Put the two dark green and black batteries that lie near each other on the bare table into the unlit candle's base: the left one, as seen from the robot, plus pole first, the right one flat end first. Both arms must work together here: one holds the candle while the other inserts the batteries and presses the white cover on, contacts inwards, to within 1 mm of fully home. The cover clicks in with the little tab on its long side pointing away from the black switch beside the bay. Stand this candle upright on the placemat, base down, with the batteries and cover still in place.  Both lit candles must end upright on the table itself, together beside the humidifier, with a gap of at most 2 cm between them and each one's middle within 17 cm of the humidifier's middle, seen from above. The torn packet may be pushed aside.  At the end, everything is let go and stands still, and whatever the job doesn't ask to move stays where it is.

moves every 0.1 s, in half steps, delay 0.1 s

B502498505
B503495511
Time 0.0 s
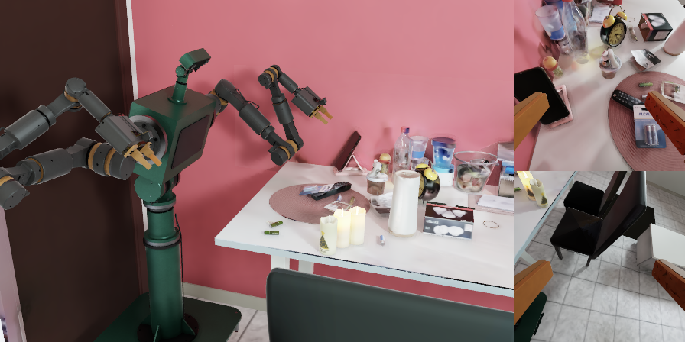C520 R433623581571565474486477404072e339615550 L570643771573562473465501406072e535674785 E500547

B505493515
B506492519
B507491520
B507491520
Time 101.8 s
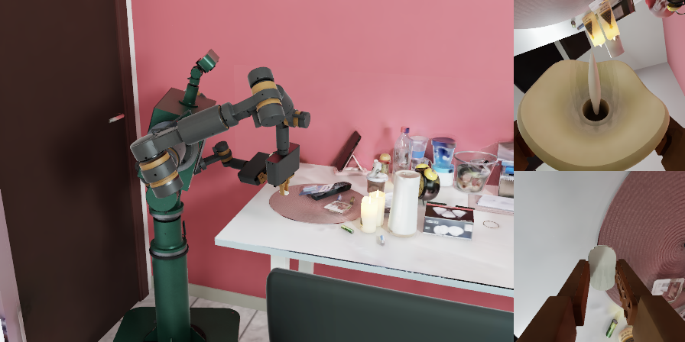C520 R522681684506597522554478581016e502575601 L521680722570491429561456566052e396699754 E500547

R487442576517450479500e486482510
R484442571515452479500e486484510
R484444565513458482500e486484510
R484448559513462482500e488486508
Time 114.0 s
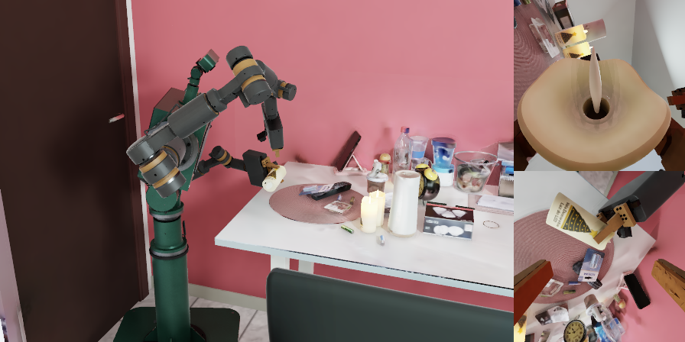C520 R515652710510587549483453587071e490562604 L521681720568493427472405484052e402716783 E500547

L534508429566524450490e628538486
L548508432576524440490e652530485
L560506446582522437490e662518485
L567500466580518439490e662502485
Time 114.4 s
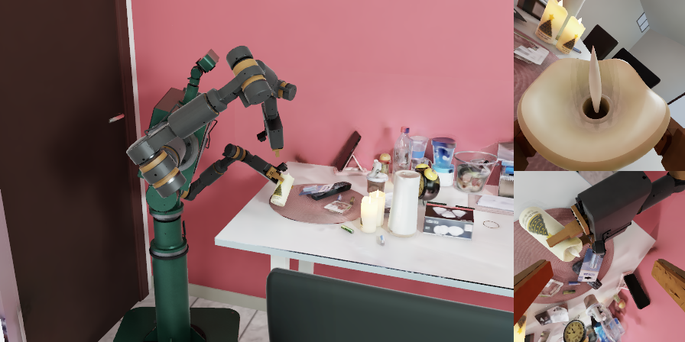C520 R515652710510587549483453587071e490562604 L529685705554513417435444449052e428722781 E500547

L566490486568516446490e642490487
L558488498555512458490e612484488
L536488501531504475490e566486492
L514490500510500492490e524494497
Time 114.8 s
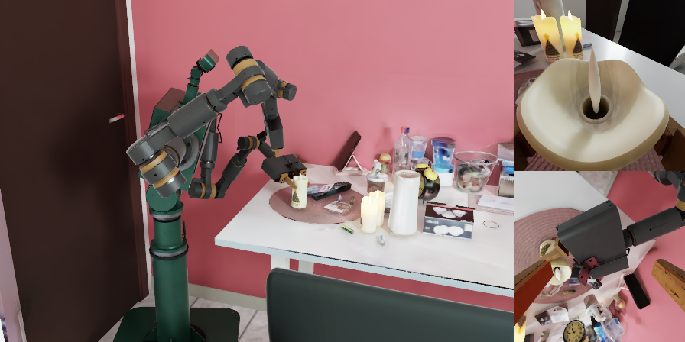C520 R515652710510587549483453587071e490562604 L541685702554533422418497442052e455720778 E500547

hold
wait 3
L500502500
L500504500
L500506500
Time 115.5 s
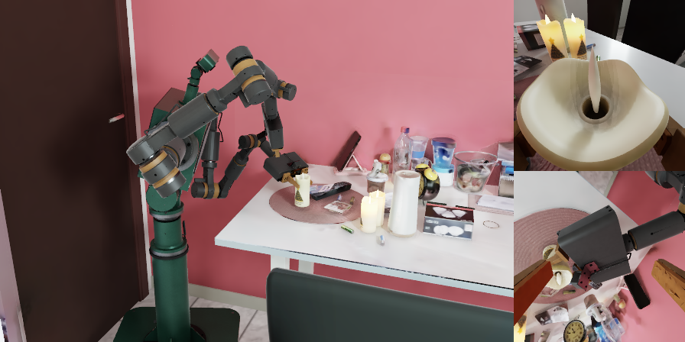C520 R515652710510587549483453587071e490562604 L542684702555534423419500442052e457720778 E500547

L500506500
L500506500
L500506500e488500488
L500506500e486498486
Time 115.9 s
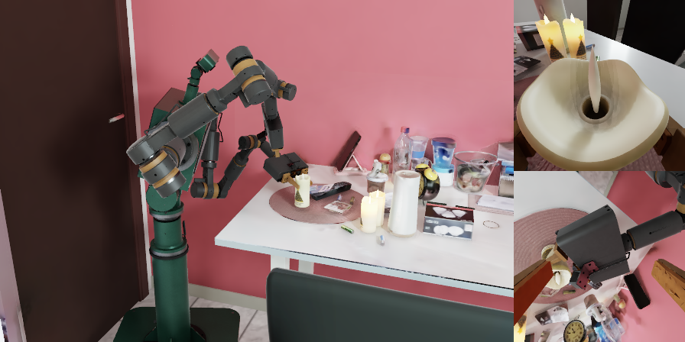C520 R515652710510587549483453587071e490562604 L542685702555534423418500442052e457720778 E500547

L500504500
L500504500
L500506500
L500506500
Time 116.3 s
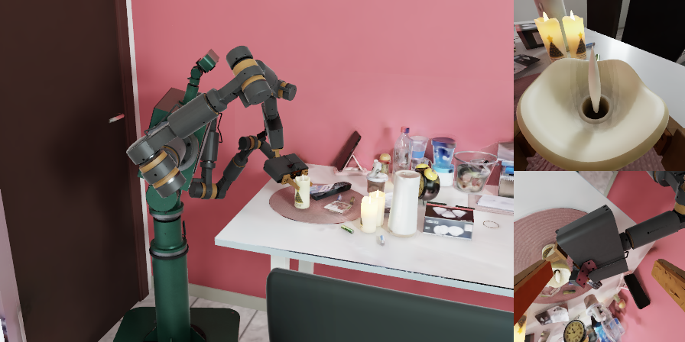C520 R515652710510587549483453587071e490562604 L542686702555534423418500442052e455720777 E500547

L500506500
L500506500e488498488
L498506500e486498486
L498504500
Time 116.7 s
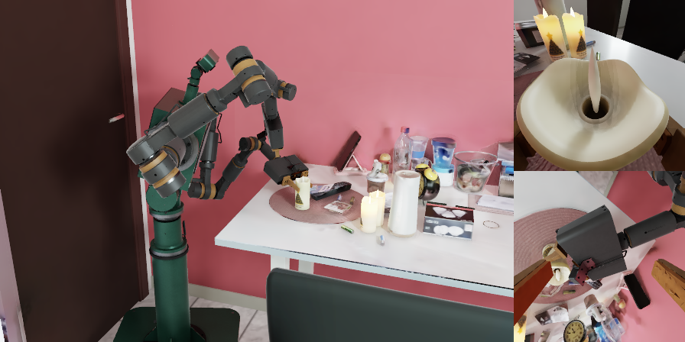C520 R515652710510587549483453587071e490562604 L542687702555534423418501442052e453720776 E500547

L500506500
L500506500
L500506500
L500506500
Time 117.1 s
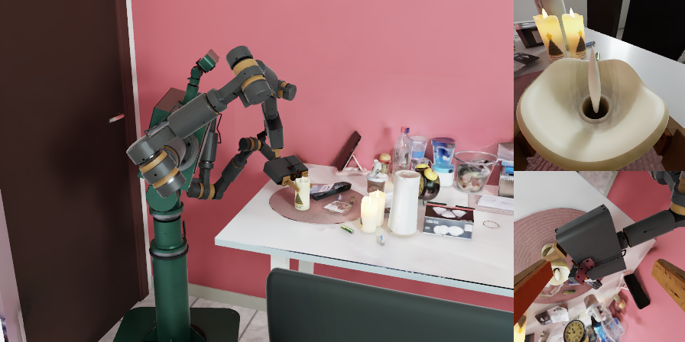C520 R515652710510587549483453587071e490562604 L542687702555533423418500442052e452720776 E500547

L500500500
L500500500
hold
hold
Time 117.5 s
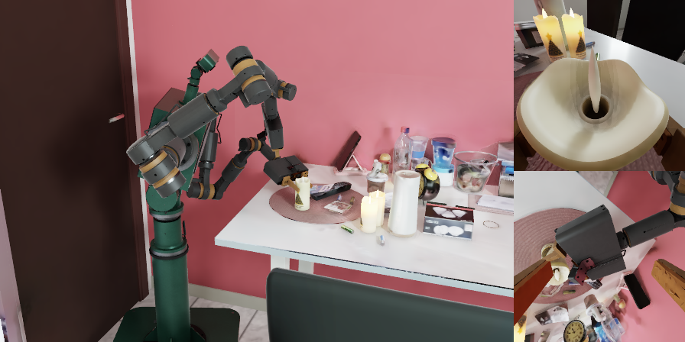C520 R515652710510587549483453587071e490562604 L542687702555533423418500442052e452720776 E500547

L500502500500500500521
L500502500500500500521
L500502500500500500517
L500500500500500500505
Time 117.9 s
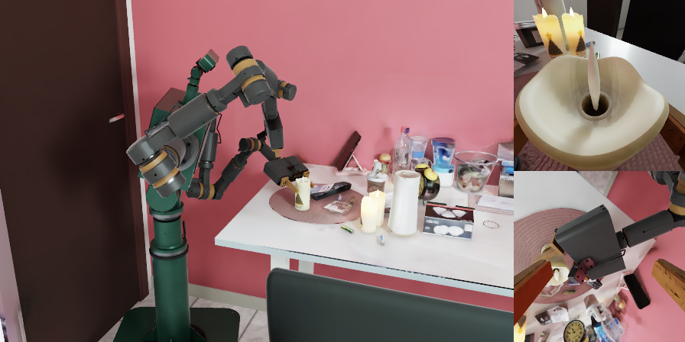C520 R515652710510587549483453587071e490562604 L542688702555533423418500442069e452720776 E500547

hold
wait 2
L492486510
L487472520
L481458527
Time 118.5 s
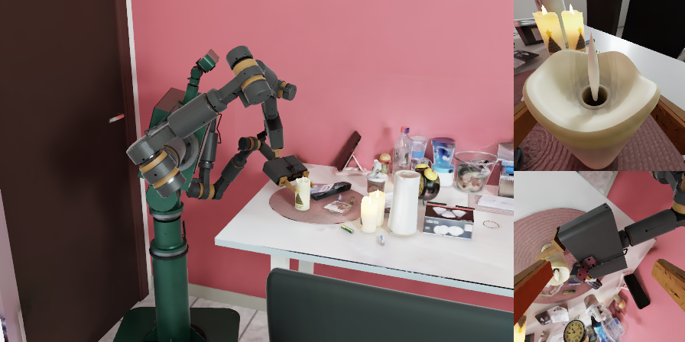C520 R515652710510587549483453587071e490562604 L541687703554534423418500442072e453720775 E500547

L477450533
L473442539
L471436541e529482465
L485460523e515486471
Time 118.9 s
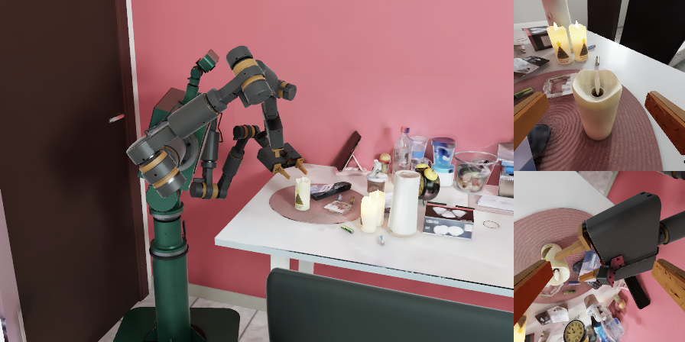C520 R515652710510587549483453587071e490562604 L535676712554535424418500442072e457719774 E500547

L498486502
hold
hold
hold
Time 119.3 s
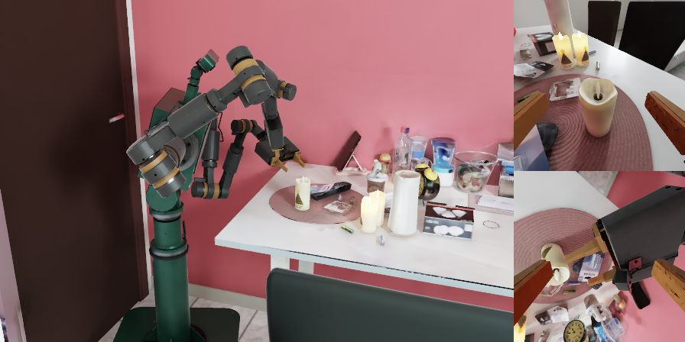C520 R515652710510587549483453587071e490562604 L534672713555533423419500442072e459717770 E500547

hold
hold
hold
hold
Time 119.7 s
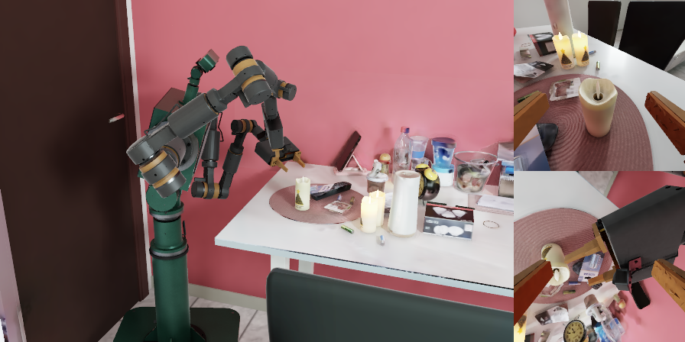C520 R515652710510587549483453587071e490562604 L534672713555533423419500442072e459717770 E500547

hold
hold
hold
hold
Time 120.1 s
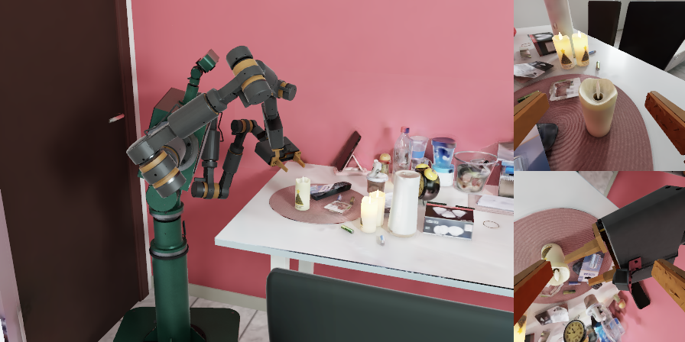C520 R515652710510587549483453587071e490562604 L534672713555533423419500442072e459717770 E500547

hold
hold
hold
hold
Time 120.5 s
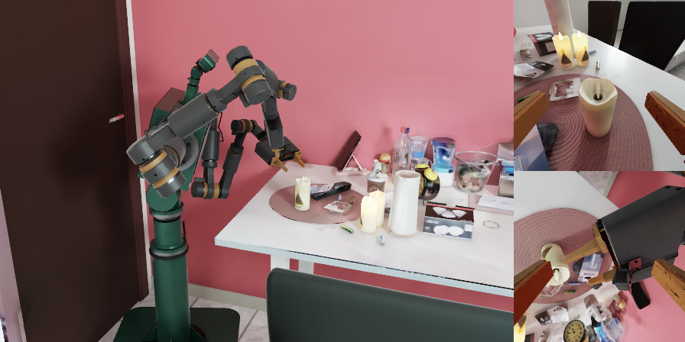C520 R515652710510587549483453587071e490562604 L534672713555533423419500442072e459717770 E500547

done
